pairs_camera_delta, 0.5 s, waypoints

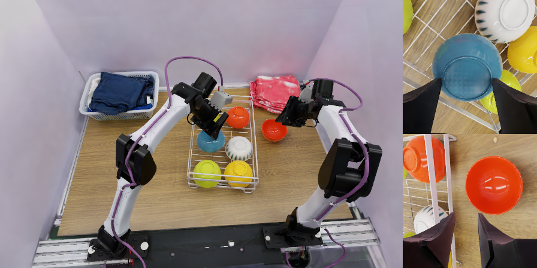R 326 -57 933, -32 -7 95, 89 32 32, 31. L 34 -12 890, 47 35 81, 61 53 -59, 71. Camera 896, 0 -56 -83

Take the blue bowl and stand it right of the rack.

R: position x=-75 y=+1 z=-45 rotation rx=+0.9 ry=-18.1 rz=+10.8 grip=+18 | L: position x=-10 y=-31 z=-63 rotation rx=-10.3 ry=+14.8 rz=-23.6 grip=-41
